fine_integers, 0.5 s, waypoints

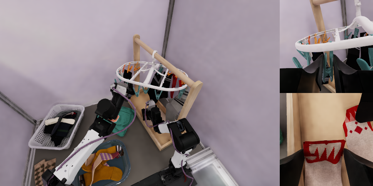R 441 -314 67, 92 -3 -39, -3 -100 0, 71. L 410 -156 468, 70 -64 32, -61 -77 -20, 17. Camera -59 -41 916, 63 -26 -73, -38 -92 0
44063,-31368,6748,26088,-395,17228,7103,41033,-15565,46804,14394,-7456,21780,1721

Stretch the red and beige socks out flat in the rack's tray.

46359,-31719,6800,25388,282,18478,6634,41036,-15569,46799,14415,-7452,21793,1170
